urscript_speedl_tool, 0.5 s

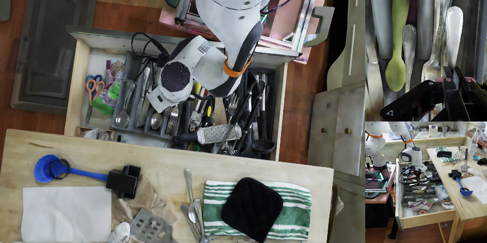R -22 875 119, -1 100 0, 98 1 -19, 9. Camera 751, -1 100 3, 100 1 0

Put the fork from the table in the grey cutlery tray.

speedl(in_tool([0.000, 0.001, 0.011, 0.00, 0.00, 0.00]), a=5)
rq_move(248)
